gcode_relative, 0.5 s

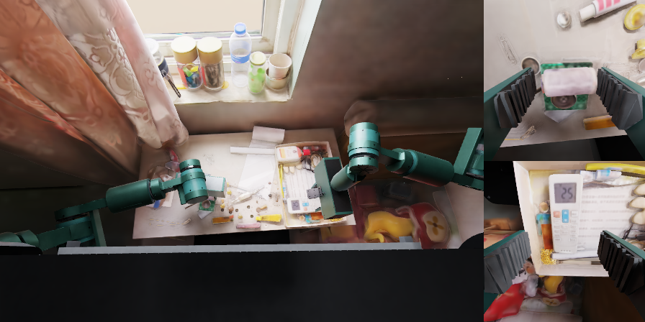R 214 -244 128, -1 0 -100, 100 6 -1, 65. L 255 123 32, 0 0 -100, -12 -99 0, 58. Base. Head 0 68. Camera 60 -1 856, 37 0 -93, -1 -100 0

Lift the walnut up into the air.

T1 G91 G1 X0.0 Y0.0 Z0.0 A0.0 B0.0 C0.0 S63.7
T2 G91 G1 X-1.6 Y7.5 Z39.4 A0.0 B0.5 C-0.2 S47.8
